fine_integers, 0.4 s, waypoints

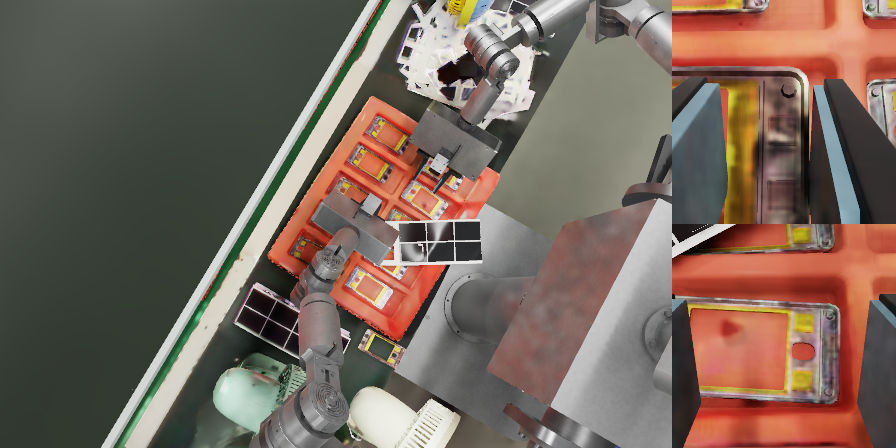R 315 -141 122, 4 64 -77, 100 -6 0, 40. L 390 -30 119, -3 -53 -85, -100 7 -1, 20. Camera 360 141 1268, 6 -9 -99, -87 -50 -1
31462,-14086,12189,-18803,-17744,-6769,4001,38951,-3022,11894,18294,-19707,5407,1979

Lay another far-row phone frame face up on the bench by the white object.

31444,-14212,11951,-18797,-17769,-6754,4035,36648,-2989,11580,16977,-20929,5069,869
